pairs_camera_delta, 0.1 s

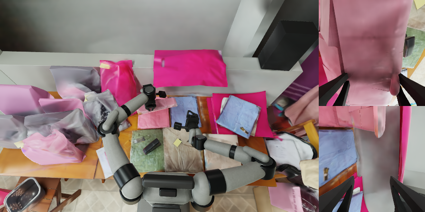R 181 59 1093, -11 -58 80, 2 -81 -59, 60. L -62 4 1146, 4 63 78, 25 75 -62, 68. Camera 1246, -1 -53 -85

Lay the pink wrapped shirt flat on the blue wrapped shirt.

R: position x=-33 y=-3 z=-9 rotation rx=+3.4 ry=-2.0 rz=-2.8 grip=-1 | L: position x=+12 y=-15 z=-30 rotation rx=+0.7 ry=-0.6 rz=-0.8 grip=-10
